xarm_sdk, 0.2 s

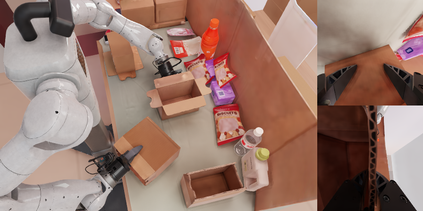R 177 -194 151, 86 51 -1, 0 1 100, 5. L 435 103 53, 20 -81 -55, 94 1 33, 83. Camera 159 -496 993, 15 49 -86, 96 -28 0
right.set_servo_cartesian([177.3, -193.7, 150.6, 90.5, 0.5, 120.4])
right.set_gripper_position(45)
left.set_servo_cartesian([434.7, 102.6, 52.8, 148.8, 50.2, 65.8])
left.set_gripper_position(782)

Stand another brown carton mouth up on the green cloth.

right.set_servo_cartesian([175.6, -197.3, 155.4, 90.7, 0.8, 120.6])
right.set_gripper_position(0)
left.set_servo_cartesian([433.7, 95.8, 52.0, 148.8, 50.2, 65.7])
left.set_gripper_position(780)
